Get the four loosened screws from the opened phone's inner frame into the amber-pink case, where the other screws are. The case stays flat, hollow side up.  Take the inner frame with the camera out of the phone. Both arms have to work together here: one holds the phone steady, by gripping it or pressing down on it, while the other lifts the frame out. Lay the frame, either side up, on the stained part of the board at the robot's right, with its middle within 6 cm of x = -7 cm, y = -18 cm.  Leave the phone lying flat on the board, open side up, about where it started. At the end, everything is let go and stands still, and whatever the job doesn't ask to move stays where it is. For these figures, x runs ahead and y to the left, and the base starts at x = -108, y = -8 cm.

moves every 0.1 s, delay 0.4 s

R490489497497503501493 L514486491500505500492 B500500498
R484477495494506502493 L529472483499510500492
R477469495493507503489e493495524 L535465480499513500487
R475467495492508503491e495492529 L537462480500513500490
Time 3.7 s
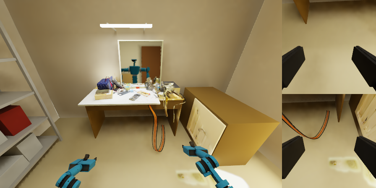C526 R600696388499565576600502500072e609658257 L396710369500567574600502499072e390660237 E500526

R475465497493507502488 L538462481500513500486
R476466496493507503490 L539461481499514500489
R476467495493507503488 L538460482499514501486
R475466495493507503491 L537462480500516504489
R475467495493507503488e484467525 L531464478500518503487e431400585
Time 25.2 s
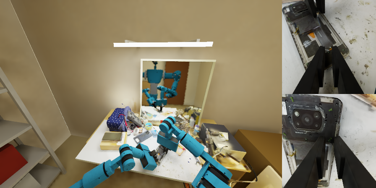C526 R546678367500600500584500446013e587626310 L527676352563574525537500407009e421643291 E500526

R500500500
R500500500
R500498500
R500498499
hold
R500500500500500500495
R500500500500500500495
R500500500500500500495
R500500500500500500495
hold
R500499500
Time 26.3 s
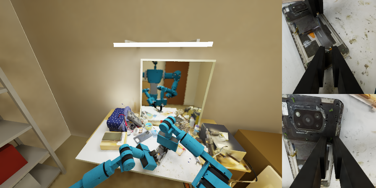C526 R546678368500600501584500446006e588626310 L527676352563574525537500407009e421643291 E500526

R500492500e507494506
R500485500500500500507e507491509
R502489502
R500497501
hold
hold
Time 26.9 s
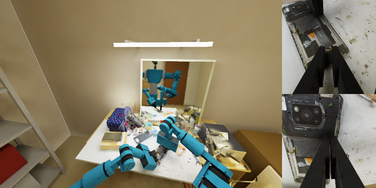C526 R546676367500600500584500445001e588626310 L527676352563574525537500407009e421643291 E500526

R501500504e500498502
R504501513500502500500e499492506
R507501524500504500500e497486511
R510501532499505500500e495480515
R513501535500506500500e494476517
R515500534500507500500e495476516
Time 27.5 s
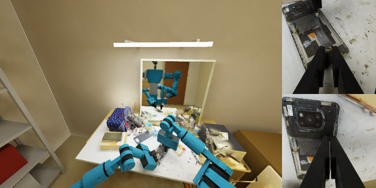C526 R547675368500600500583500445001e589623312 L527676352563574525537500407009e421643291 E500526

R515499530500506500500e495477514
R513497524501505500500e496481511
R509498514500503500500e498489506
R503499504e499495502
hold
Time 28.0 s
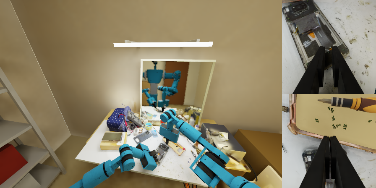C526 R555676387501600500576499435001e587613320 L527676352563574525537500407009e421643291 E500526

hold
hold
hold
R499503501
R499506501
